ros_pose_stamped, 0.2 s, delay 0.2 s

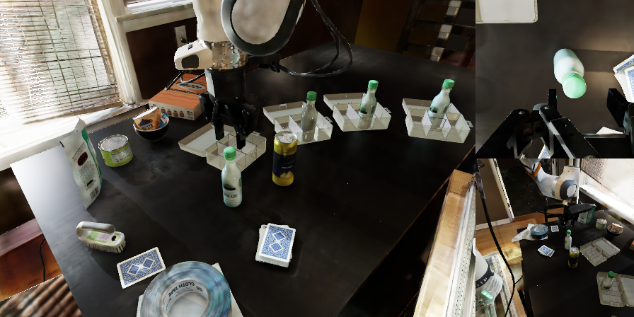R 539 80 192, -1 0 -100, -100 4 1, 56. Camera 195 495 546, 49 -63 -60, -80 -60 -3
pose: {position: {x: 0.5386, y: 0.0796, z: 0.1925}, orientation: {x: 0.694, y: -0.720, z: -0.002, w: 0.004}}
gripper: {position: 0.0558}

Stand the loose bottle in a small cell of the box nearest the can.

pose: {position: {x: 0.5417, y: 0.0804, z: 0.1666}, orientation: {x: 0.694, y: -0.720, z: 0.002, w: 0.000}}
gripper: {position: 0.0565}
